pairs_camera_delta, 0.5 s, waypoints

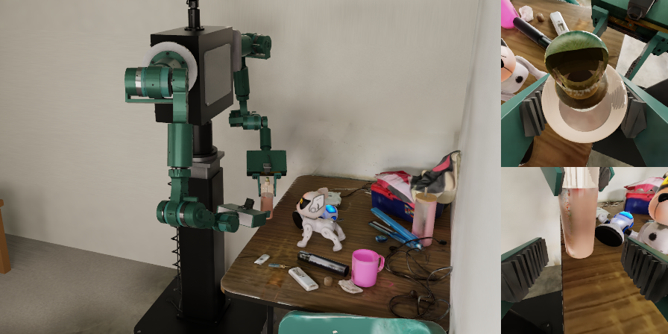R 30 163 1926, 51 -2 86, 85 18 -50, 69. L 62 94 1964, 2 91 -42, -100 1 -3, 48. Base. Camera 936, 0 -94 -34

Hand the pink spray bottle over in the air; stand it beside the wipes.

R: position x=-7 y=+26 z=-39 rotation rx=-14.4 ry=-2.7 rz=+8.4 grip=-1 | L: position x=+44 y=-56 z=+101 rotation rx=+0.1 ry=-15.3 rz=-5.5 grip=-13 | base forward=+0 left=+0 turn_left=-0.1
